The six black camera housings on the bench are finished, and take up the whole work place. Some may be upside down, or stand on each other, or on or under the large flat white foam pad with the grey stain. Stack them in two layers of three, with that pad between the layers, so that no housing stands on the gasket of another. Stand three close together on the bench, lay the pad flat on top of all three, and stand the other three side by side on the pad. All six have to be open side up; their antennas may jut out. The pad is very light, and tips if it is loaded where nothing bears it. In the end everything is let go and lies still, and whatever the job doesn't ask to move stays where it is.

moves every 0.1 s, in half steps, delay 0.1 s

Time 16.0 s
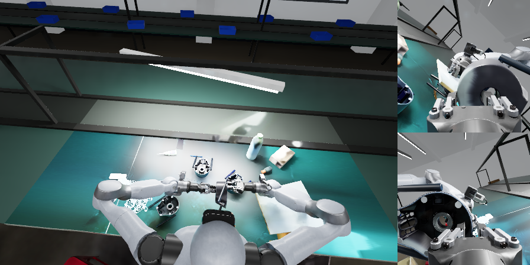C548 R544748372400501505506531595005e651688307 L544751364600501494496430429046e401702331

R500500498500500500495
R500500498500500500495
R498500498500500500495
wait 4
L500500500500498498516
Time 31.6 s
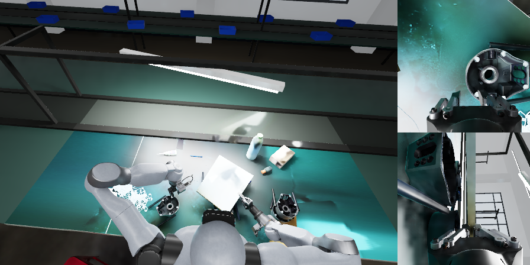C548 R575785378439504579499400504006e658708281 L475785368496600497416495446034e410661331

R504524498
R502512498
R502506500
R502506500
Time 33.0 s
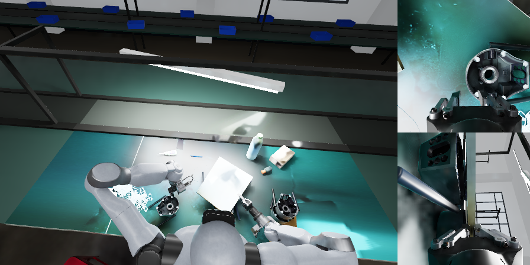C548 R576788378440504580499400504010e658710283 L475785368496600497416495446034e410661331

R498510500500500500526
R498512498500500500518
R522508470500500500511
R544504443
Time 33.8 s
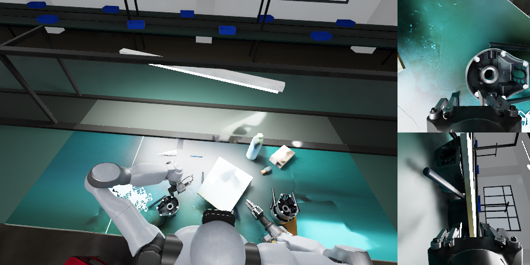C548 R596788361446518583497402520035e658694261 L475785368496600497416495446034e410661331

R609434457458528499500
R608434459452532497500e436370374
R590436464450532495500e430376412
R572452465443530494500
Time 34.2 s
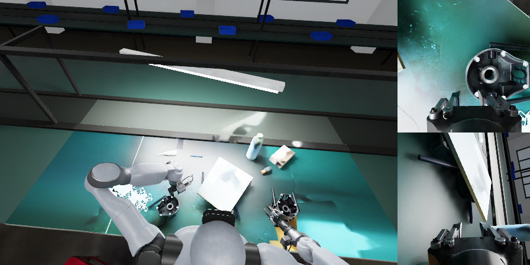C548 R621778351468550580505416555035e648672235 L475785368496600497416495446034e410661331

R556454472444532496500
R553458478443532494500
R549462481443532494500
R553462482443532494500e504472536
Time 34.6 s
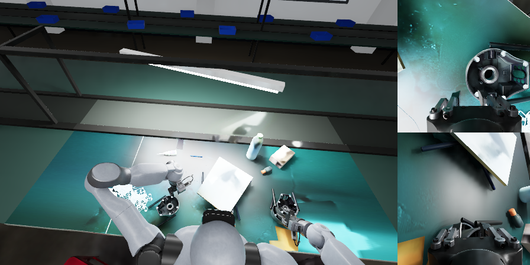C548 R635772344488583555522448583035e641659230 L475785368496600497416495446034e410661331

R555462482443532494500e522482559
R561464484443532494500
R553470488452528495500
R548476495460526495500
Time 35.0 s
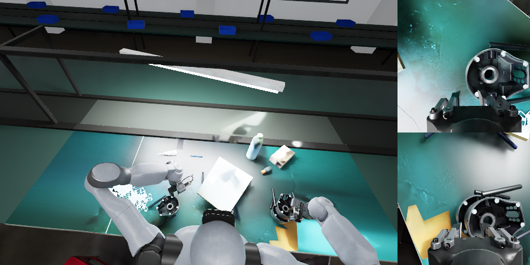C548 R646767338500599517542485589035e645658242 L475785368496600497416495446034e410661331

R532502498476516496500
R514526505492506499500e509498540
R504522498e501490522
R504504498
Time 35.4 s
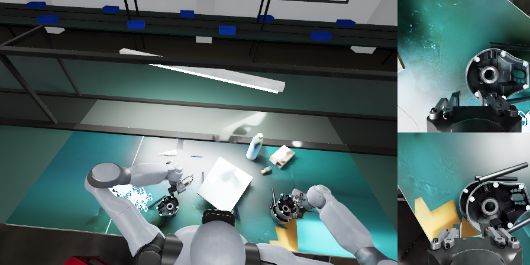C548 R650770337502600504549495587035e649659251 L475785368496600497416495446034e410661331

R502494502
R500496502
R500496502
hold
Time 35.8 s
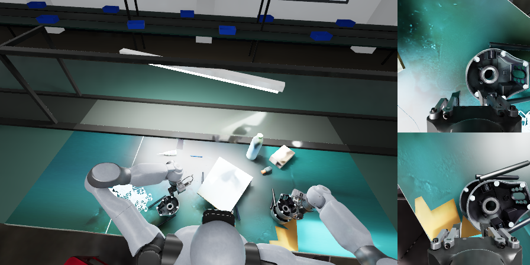C548 R650769337503600505549495587035e650659252 L475785368496600497416495446034e410661331

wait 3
R485520509
R471540516
R471554512
R482554507e512518529
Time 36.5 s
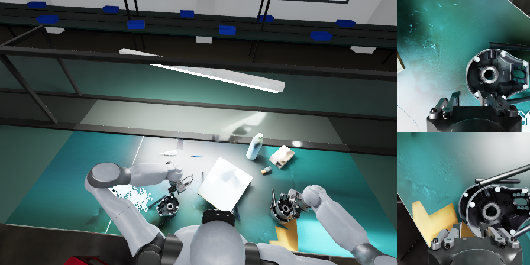C548 R646776340503600505549494587035e652662255 L475785368496600497416495446034e410661331

R492552501498498500490e508508528
R496550496498498500490
R498530500500500500467
R500512498500500500472
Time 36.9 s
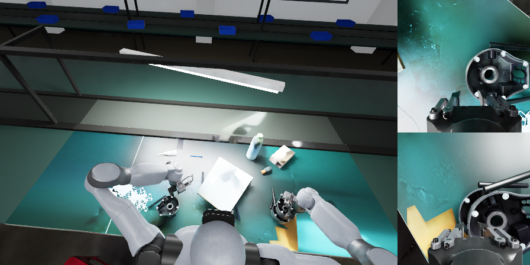C548 R645784340502600505548495587015e653665258 L475785368496600497416495446034e410661331

R504504498500500500485
R502502498e495482510
R502480498e484462507
R502456498
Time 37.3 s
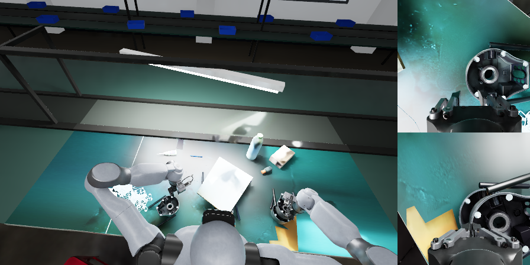C548 R645783339502600504548495587005e652663259 L475785368496600497416495446034e410661331

R502448504
R498452504
R498472504e484468503
R498490506e490478507
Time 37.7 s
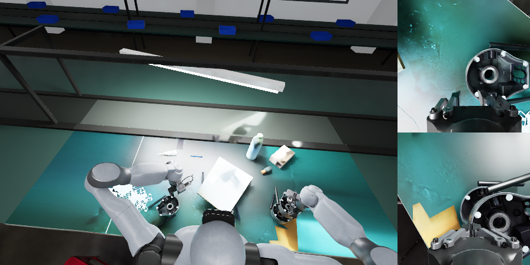C548 R646775340502600505548495587005e650657258 L475785368496600497416495446034e410661331

hold
hold
hold
hold
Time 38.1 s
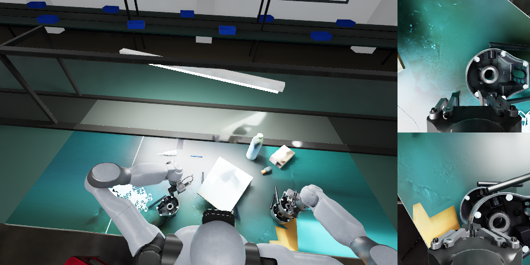C548 R645775340502600505548495587005e649655258 L475785368496600497416495446034e410661331

hold
hold
hold
R465500520500494500496 L509522485
R432500539500488500496 L516544471
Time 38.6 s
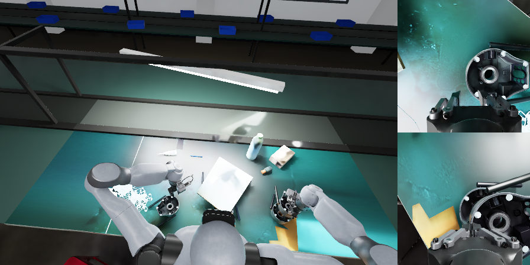C548 R644774342503600505547494588005e649656262 L475786367496600498416496445034e411662333

R396502557500480502496 L514556469
R378502570500478502496e503502600 L507558480
R369502575500476502496e480472626 L501554492498500500492
R374502570498474498496 L500550496498500500492
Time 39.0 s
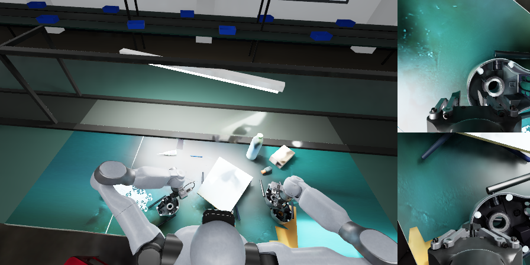C548 R620774356501600506534494594005e649657278 L478797363497600497416495446032e413665337

R372504571498476500496 L498530502500498500468
R377502574500478500496 L498512500500498500472
R379502576500478498496e412458630 L500502504500500500485
R377502576500476498496e396458625
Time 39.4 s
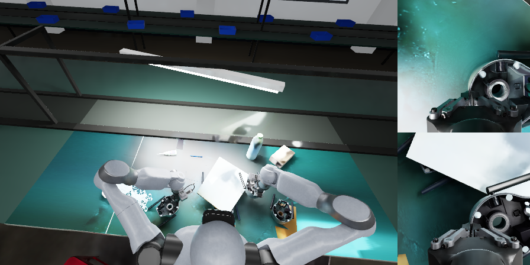C548 R593775370500600505518495598005e638652304 L477801363496600497416495446005e414667338

R394500571500478498496 L500466502
R408500562500484500496 L500434502
R444518538500492500496 L504422506
R477534518e452492535 L504428504e476480466
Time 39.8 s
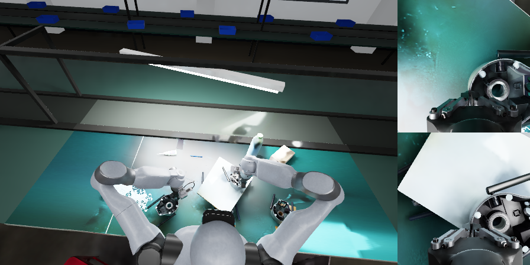C548 R574776382500600505505495600005e622647322 L477791363496600496416495445005e412664335

R498538504e457486523 L502460502e483494479
R510530503 L504486502
R510516503
R506508500e492496503
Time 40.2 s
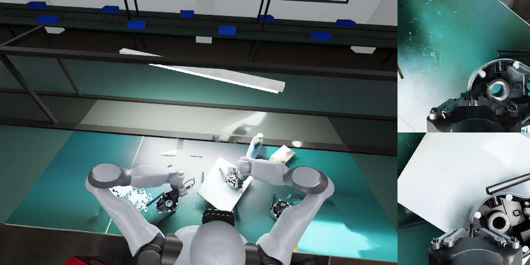C548 R573782383500600505505495600005e616647327 L477786363496600497416495445005e410662332

R504504500e492492501
R504502500
R504500500
R506500500
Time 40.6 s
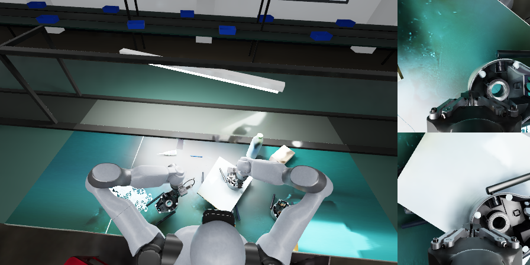C548 R573782383500600505505495600005e615647327 L477786363496600497416495446005e410662332

R504500500
R504500498
R504502498
R504502500
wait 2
R502502500500498500524 L512480505500504500496
R502502500500498500524 L525458508500508500496
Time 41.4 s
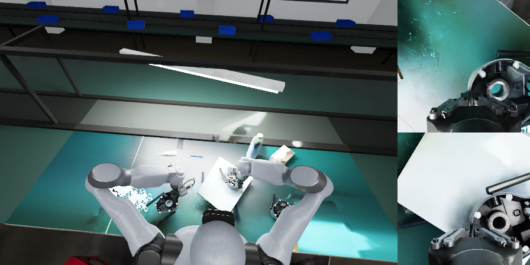C548 R574782383500600505505495600009e615645326 L478785362496600496416494446005e412661334

R500466498500498500518e481464481 L568460530504522500496
R500430498500496500500e476442464 L603474541502536500496
R517426491502476498500 L625480546502542500496
R533442478500460498500 L628480552502542500496
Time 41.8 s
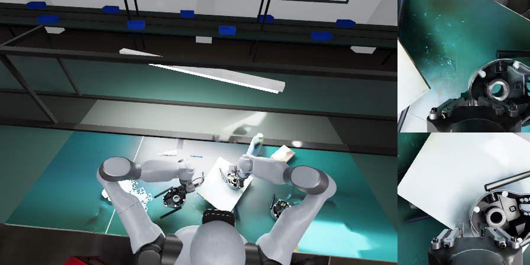C548 R576772382501600505497495600027e614640321 L496778368495600498406495467005e425658341

R552474463498444498500 L632480549500542500496e606510561
R561500460500432498500 L632480551502542498496e606518553
R565514448496432496500 L634482551502542498496
R563514450496432496500 L632480553502542500496
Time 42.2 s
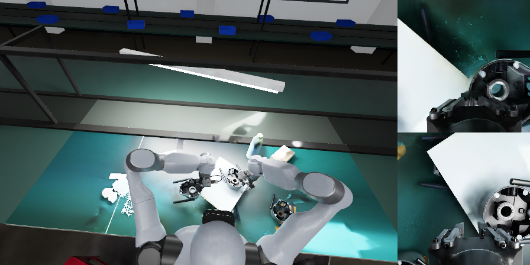C548 R588770374501600505452496588027e620636311 L523774377495600499400495500005e448660352

R563512452498430498500e557516450 L630480552502540498496
R563514452498430498500e567524446 L626480552502538498496e600542527
R561514452496430498500 L595500542502528500496e578552523
R561512452496430496500 L572522527500518498496
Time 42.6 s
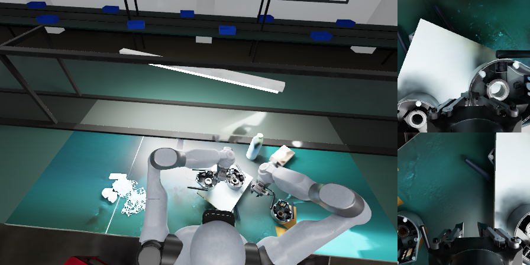C548 R603773365502600503414500550027e631640300 L547771385495600501404495528005e467665358

R563512454498430496505 L533542514498508500496
R559514454498430498505e573558421 L514552507
R559514454496432498500e528512440 L500546504e495548514
R559512454498432498500 L500536500e491546513
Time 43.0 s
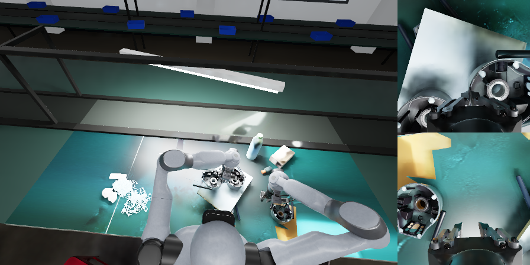C548 R616777356502600504400502499032e641645288 L551780387494600501405494532005e473672360

R571510449496432494500 L504518498
R571514445496428496500e491478460 L502506502
R565514452496436496500e486476473 L500500504
R559516454496442496500 L500500504
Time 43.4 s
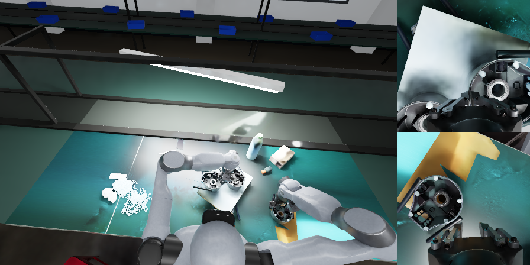C548 R629779348503600504413504452032e639641283 L551782387495600500405495532005e472677361

R536526472498470496500 Le492512503
R513534491500490498500e479488543 Le492514503
R502524498e477484544
R508506495
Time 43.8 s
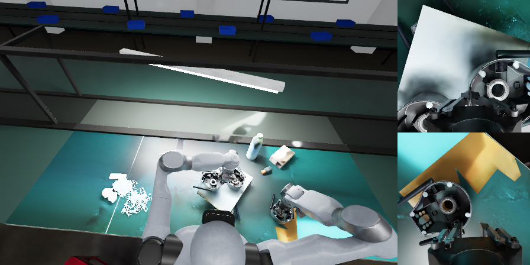C548 R633785344503600503421505439032e636639284 L551782387495600500405495531005e472678362

R504500500
R504498502
R502498504
R502498504
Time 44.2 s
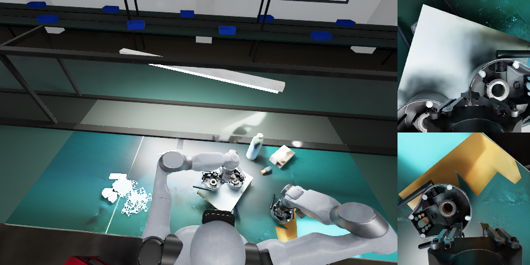C548 R633785343504600503420505440032e635638286 L551782387495600500405495531005e472678362

hold
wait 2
R509522489 L500500500500500500524
R519544477 L500502500500500500524
R514558473498500502500e510522531 L496466500500498498518
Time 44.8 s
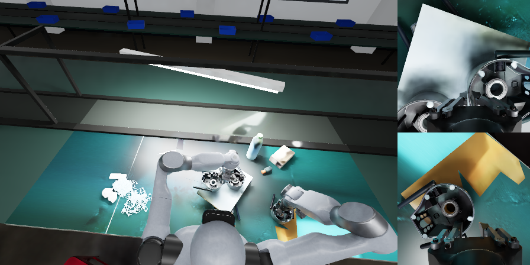C548 R635789342504600504421506439032e636640287 L551782387495600501405495531023e470677361

R507558484e509524540 L494432498500496498505
R505552488498500498494 L466418504499480488500
R498550494498500500494 L438428502495464480500
R496528498498500502470 L402454506490448475500
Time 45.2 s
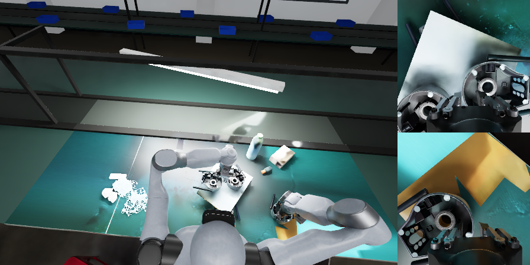C548 R636799340504600503421505439027e639644292 L544768389503600498401503515028e457673358

R500510500500500500473 L394476501488442471500
R500500502500498500485 L384490500488440469500e329506437
R496502496 L386492498488440469500e338512420
R496480498 L408494496490454477500
